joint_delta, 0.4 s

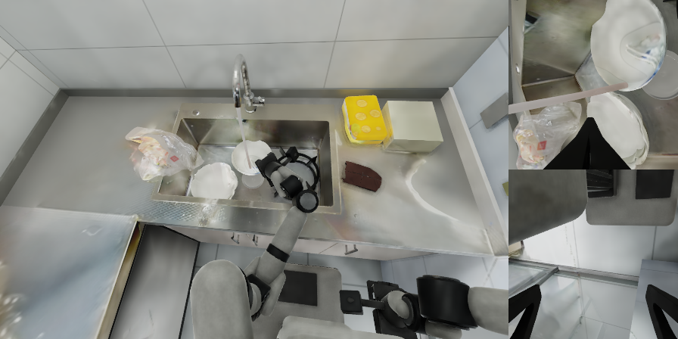R joints -89 65 -125 -147 40 56 -21, 46 -138 281, -36 6 -93, 93 -7 -37, 89. L joints 12 2 -29 -111 -114 67 -57, 491 185 222, 61 51 -61, -43 -44 -79, 0. Camera 120 101 933, 43 14 -89, 10 -99 -10

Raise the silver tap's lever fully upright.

L501520481488491484507500
